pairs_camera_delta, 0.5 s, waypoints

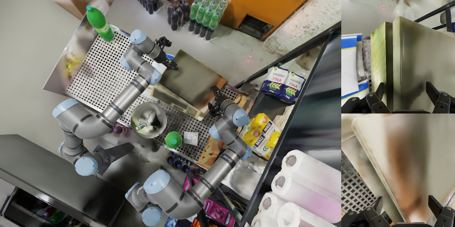R 263 -124 1083, -20 -48 85, -45 -73 -52, 88. L 12 -284 1099, 57 29 77, 65 41 -63, 82. Camera 1333, -1 -8 -100

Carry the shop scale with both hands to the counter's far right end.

R: position x=+16 y=+8 z=+1 rotation rx=+0.5 ry=-0.5 rz=-0.4 | L: position x=+28 y=+16 z=+0 rotation rx=-0.3 ry=+0.6 rz=+0.4 grip=-1
